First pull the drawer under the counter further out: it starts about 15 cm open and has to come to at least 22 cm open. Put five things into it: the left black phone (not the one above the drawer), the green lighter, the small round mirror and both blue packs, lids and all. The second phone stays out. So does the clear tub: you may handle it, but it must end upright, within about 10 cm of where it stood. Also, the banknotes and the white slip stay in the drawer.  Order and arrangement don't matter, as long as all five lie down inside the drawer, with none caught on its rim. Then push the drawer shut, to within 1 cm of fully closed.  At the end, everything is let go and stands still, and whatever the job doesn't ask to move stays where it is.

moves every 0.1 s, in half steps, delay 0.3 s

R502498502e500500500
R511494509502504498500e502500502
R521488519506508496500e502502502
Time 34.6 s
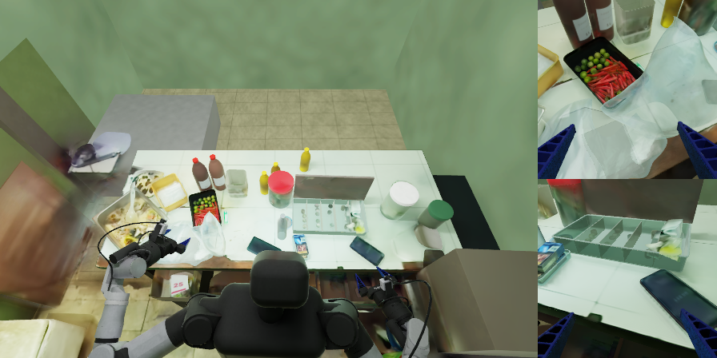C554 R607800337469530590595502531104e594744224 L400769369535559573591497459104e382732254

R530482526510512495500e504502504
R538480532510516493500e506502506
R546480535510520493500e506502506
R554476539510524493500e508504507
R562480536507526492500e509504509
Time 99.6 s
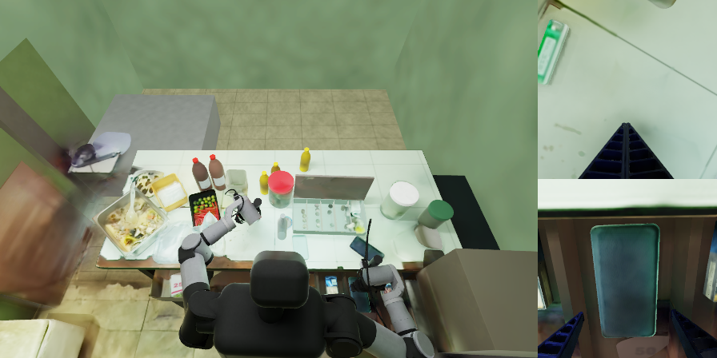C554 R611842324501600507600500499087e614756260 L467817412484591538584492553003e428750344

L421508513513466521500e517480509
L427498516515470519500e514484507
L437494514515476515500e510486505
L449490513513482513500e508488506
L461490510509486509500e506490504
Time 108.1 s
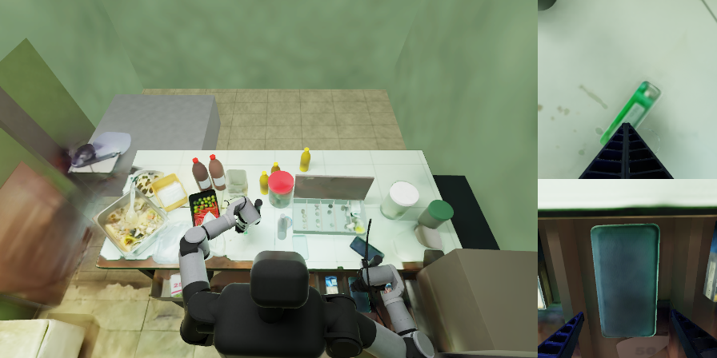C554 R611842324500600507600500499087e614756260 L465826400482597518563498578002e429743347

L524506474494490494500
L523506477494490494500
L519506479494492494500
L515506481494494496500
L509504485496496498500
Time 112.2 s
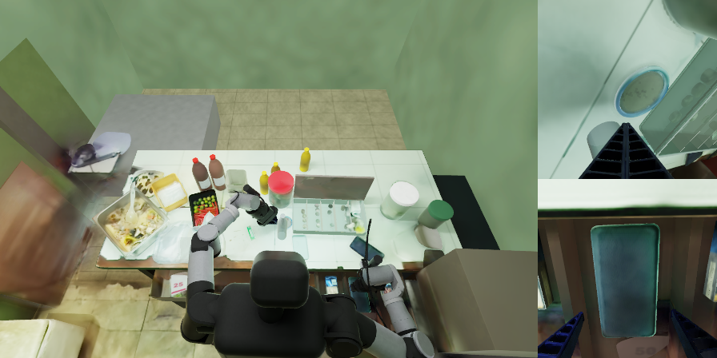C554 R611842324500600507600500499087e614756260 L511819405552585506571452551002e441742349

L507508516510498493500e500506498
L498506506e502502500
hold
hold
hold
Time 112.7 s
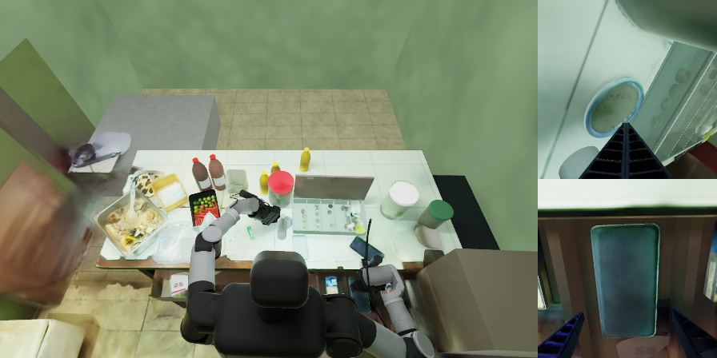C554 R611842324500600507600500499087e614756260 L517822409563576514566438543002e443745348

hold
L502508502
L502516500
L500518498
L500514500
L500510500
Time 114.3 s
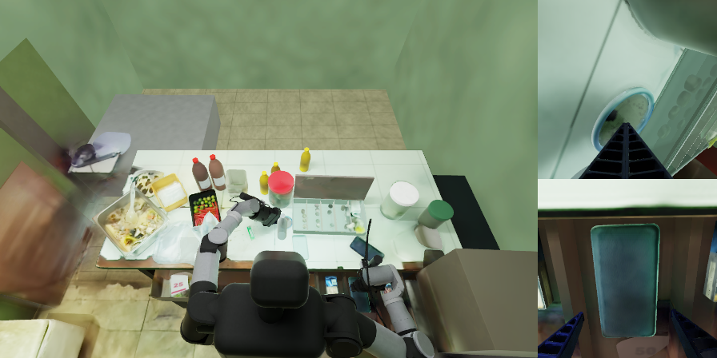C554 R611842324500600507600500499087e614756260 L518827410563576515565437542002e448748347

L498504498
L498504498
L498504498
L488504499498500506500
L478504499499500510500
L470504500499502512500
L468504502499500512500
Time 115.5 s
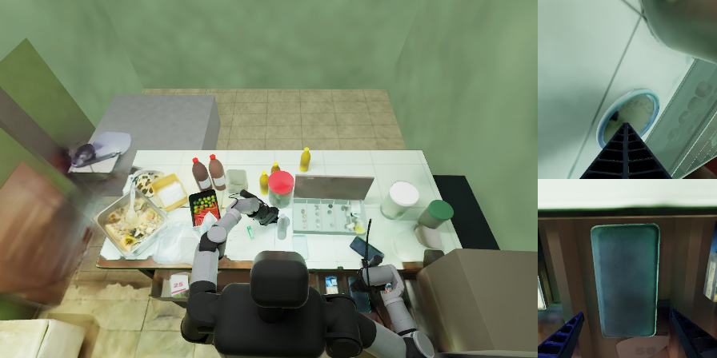C554 R611842324500600507600500499087e614756260 L512827411556582514571444544001e447745348

L470504500499502514500
L470504500499502512500
L470504502499500512500
L468506502499500514500
L468506502499500514500
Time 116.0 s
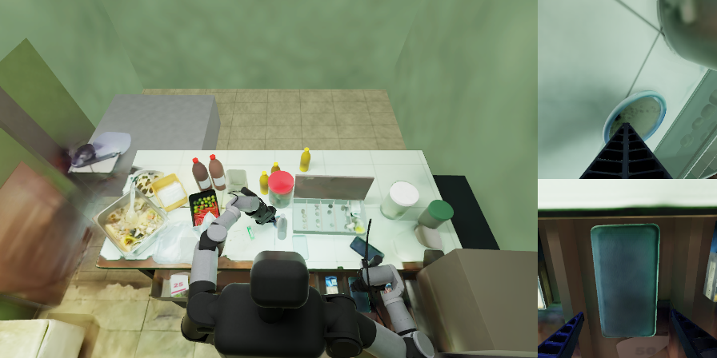C554 R611842324500600507600500499087e614756260 L506827411548587513576452544001e446742349

L478504501498500508500
L480504499498500508500
L480506499498500508500
L480506499498500508500
L484506499498500506500
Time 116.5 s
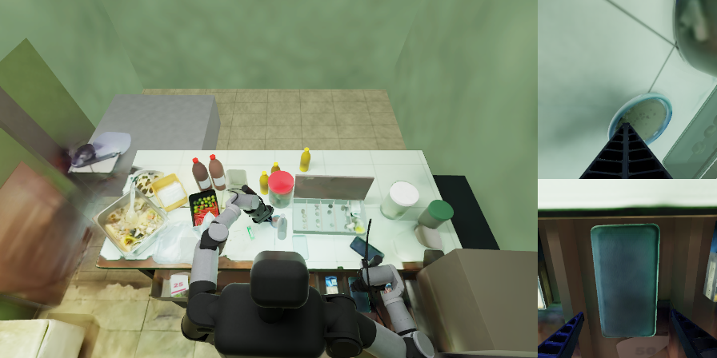C554 R611842324500600507600500499087e614756260 L501827412540591513579459545002e447740349

L484504499500500506500
L482504497500500508500
L482506497498502508500
L484506499498502506500
L484504499
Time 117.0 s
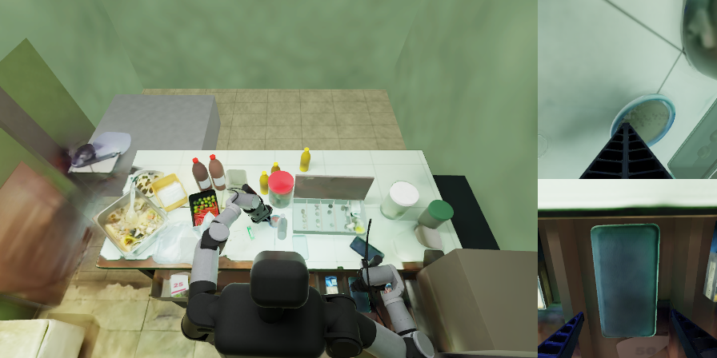C554 R611842324500600507600500499087e614756260 L498827412536592513580462546002e448740349

L488504499
L490506499
L494504498
L494504496
L496504496
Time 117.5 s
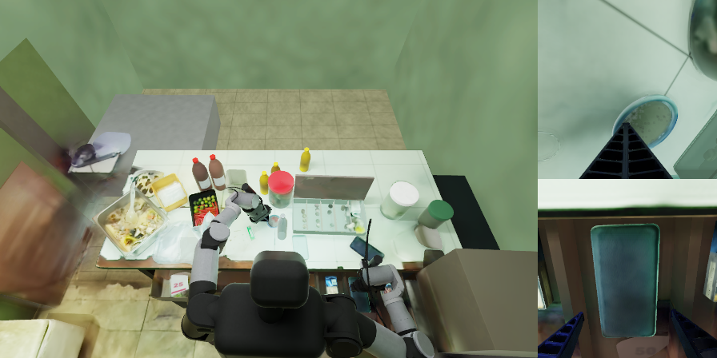C554 R611842324500600507600500499087e614756260 L496827412534593512582464545002e448739350

L496504496
L496504498
L496504498
L498496498
L500488500
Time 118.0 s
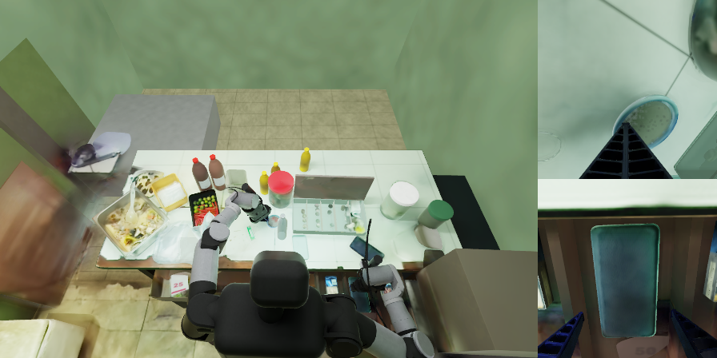C554 R611842324500600507600500499087e614756260 L496827412534593512582464545002e448739350

L524490507502494492500
L551492515505486480500
L565496516504484472500
L563496514504486472500
L539500510503490482500
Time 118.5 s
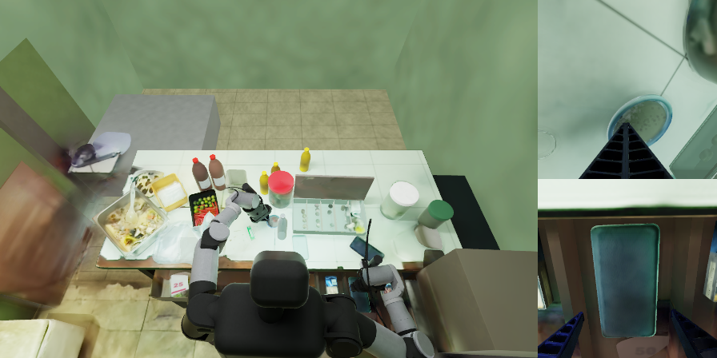C554 R611842324500600507600500499087e614756260 L499826413536592514579462548002e448739350

L514502503500496494500
L506502502
L504504500
L489504481490496503500
L474504464480490507500
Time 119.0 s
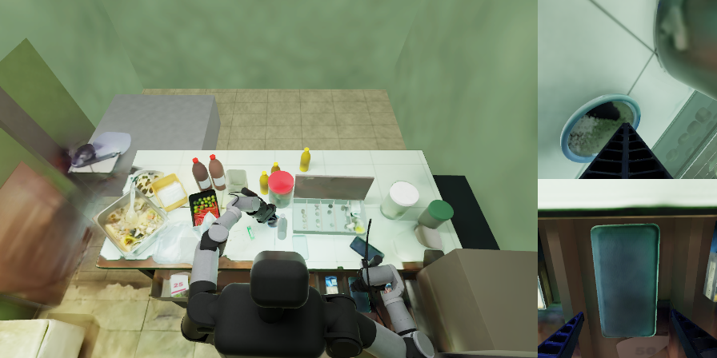C554 R611842324500600507600500499087e614756260 L508827415548586519568450553002e447743349

L465504454479490509500
L465504454479490509500
L463504452477490511500
L463504452477490511500
L471504450483500509500
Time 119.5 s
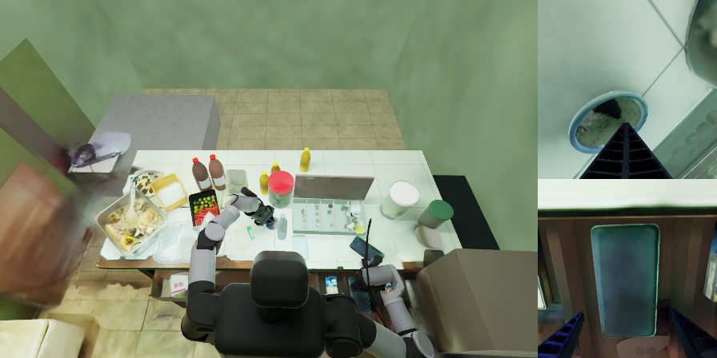C554 R611842324500600507600500499087e614756260 L503827410544589513565459564001e443740349

L481504447486510505500
L484504443488512505500
L484504443488512505500
L484504443488514505500
L484504443488514505500
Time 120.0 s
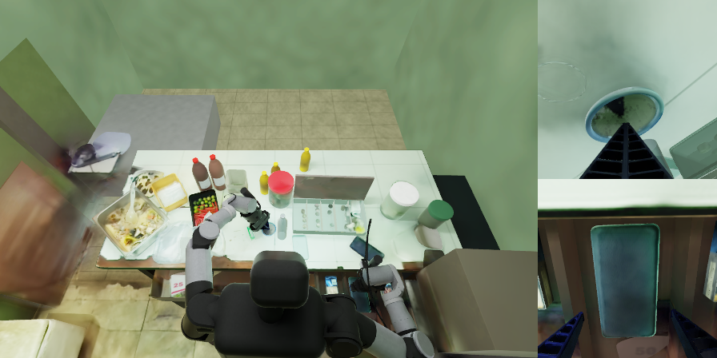C554 R611842324500600507600500499087e614756260 L497827398537593499566474570001e438736350

L483504443488514505500
L482504441488514505500
L483504447490512505500
L485504453492510504500
L486504463492508504500
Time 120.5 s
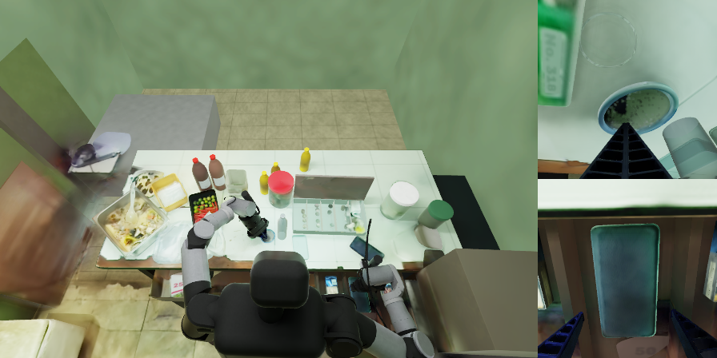C554 R611842324500600507600500499087e614756260 L493827385534593487574482564002e434734349

L489504477494504502500
L491502481496504502500
L491502479496504502500
L491504479496504502500
L493504482496504502500
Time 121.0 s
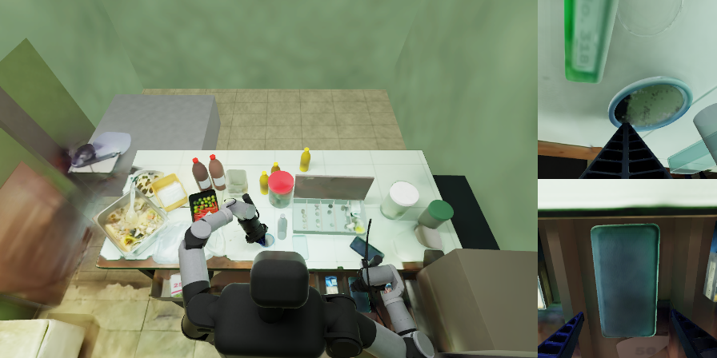C554 R611842324500600507600500499087e614756260 L491827377531593480579487560002e431733349

L493502484
L493502484496504502500
L493504484
L493504486496504502500
L495502488
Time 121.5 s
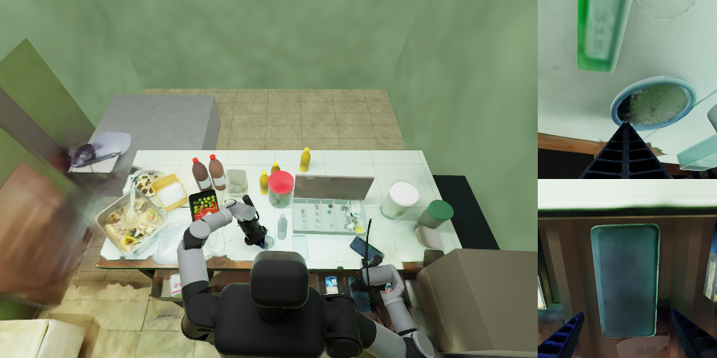C554 R611842324500600507600500499087e614756260 L490827374530593477580489558002e430733349

L496502492
L496502494
L496502496
L496502496
L496502496
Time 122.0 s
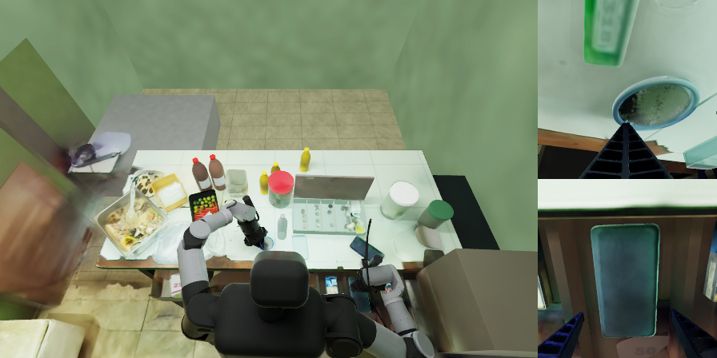C554 R611842324500600507600500499087e614756260 L490827372529592475581490557002e430732349

L496502496
L496502496
L498502496
L489502485498502506500
L480502475497502510500
L476504469497504512500
L476504469497506512500
L485486481498504508500
L492470493
L500426504
L502390502
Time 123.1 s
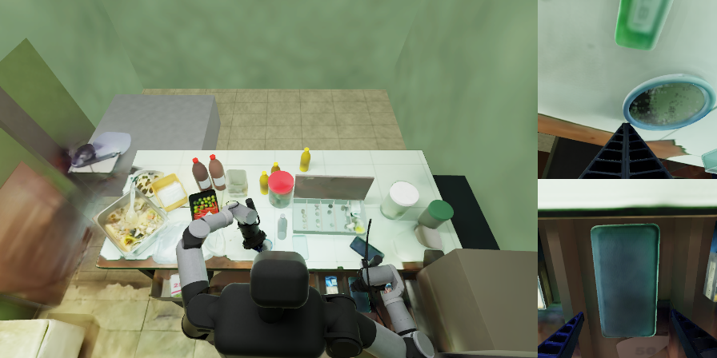C554 R611842324500600507600500499087e614756260 L486827367521594472583498555002e429729349

L504374504504502498500
L502376502
L502376500
L500376502504502498500
L502424502
